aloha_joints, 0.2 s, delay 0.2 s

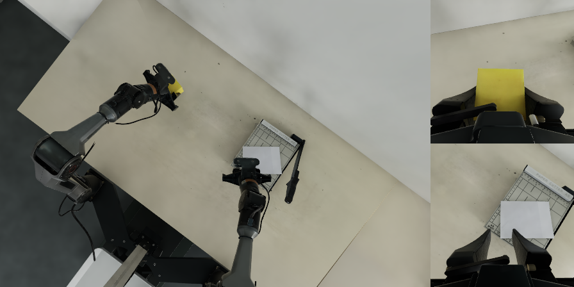R joints 21 107 -68 12 33 -24, 391 -130 57, 31 22 -92, 58 -82 1, 42. L joints -4 111 -73 -14 28 23, 469 257 70, 48 -13 -87, -26 -96 0, 57. Camera 366 -17 1040, 4 3 -100, 59 -81 0
[-0.071, 1.943, -1.280, -0.236, 0.493, 0.405, 0.57, 0.358, 1.867, -1.186, 0.204, 0.578, -0.417, 0.42]

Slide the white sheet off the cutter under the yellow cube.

[-0.050, 1.935, -1.277, -0.252, 0.496, 0.420, 0.46, 0.354, 1.876, -1.195, 0.214, 0.581, -0.427, 0.41]
